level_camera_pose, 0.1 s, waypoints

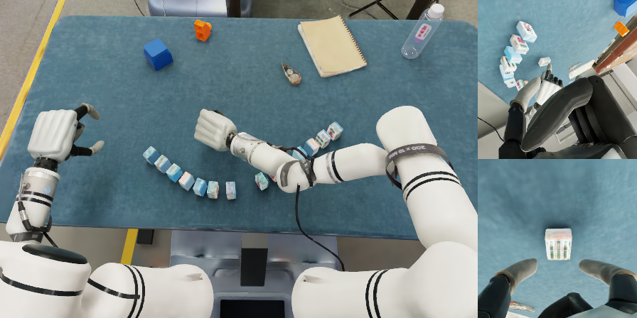R -68 806 419, 15 90 40, -93 -1 36, 46, tips 5 95 127, -4 135 139, -16 84 83, -30 82 71, -46 85 63. L -334 659 354, 65 63 42, -12 -46 88, 48, tips 21 87 129, 37 130 143, 35 81 84, 45 81 68, 59 83 57. Camera 856, -2 92 39, 100 3 0
R483701355515590540407499536046t500500500i500500500m500500500r500500500l500500500 L417665339565563542488454588048t500500500i500500500m500500500r500500500l500500500

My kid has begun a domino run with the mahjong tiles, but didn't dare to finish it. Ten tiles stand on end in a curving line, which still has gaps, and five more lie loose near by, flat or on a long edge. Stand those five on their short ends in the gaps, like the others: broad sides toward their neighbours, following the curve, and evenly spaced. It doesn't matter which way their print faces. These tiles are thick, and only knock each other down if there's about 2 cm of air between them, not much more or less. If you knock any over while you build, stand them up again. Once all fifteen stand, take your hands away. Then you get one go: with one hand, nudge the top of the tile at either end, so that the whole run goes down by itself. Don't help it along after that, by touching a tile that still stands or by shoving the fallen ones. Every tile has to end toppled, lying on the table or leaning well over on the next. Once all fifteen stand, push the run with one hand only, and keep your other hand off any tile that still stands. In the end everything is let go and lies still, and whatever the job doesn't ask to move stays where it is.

R482707354516590540407500537053t500501499i500499500 L417665338566563542488454588054t500501499i500499500
